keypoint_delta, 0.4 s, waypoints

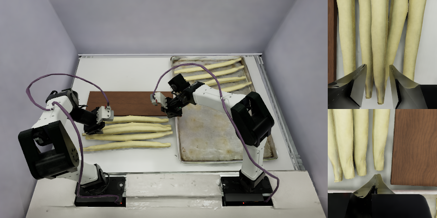R 27 803 421, -59 81 -4, -5 1 100, 0. L -277 777 348, 56 82 9, 17 0 -99, 38. Camera 859, 1 87 50, 100 -1 0

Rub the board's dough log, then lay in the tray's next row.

R504528505509507498509507507 L500500500499500504501500496
